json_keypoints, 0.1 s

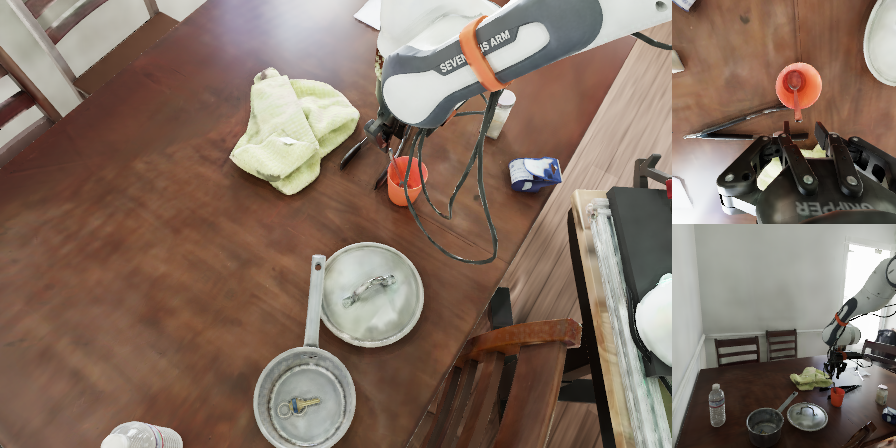R 480 -296 145, 0 0 -100, 62 78 0, 40. Camera 539 233 825, 4 -46 -89, -100 -8 0
{"arm": {"points": [480.6, -296.3, 264.5, 461.4, -320.0, 144.6, 499.0, -272.8, 144.4]}}

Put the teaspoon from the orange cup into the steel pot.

{"arm": {"points": [479.1, -296.1, 250.8, 459.7, -319.9, 130.9, 497.0, -273.0, 130.6]}}
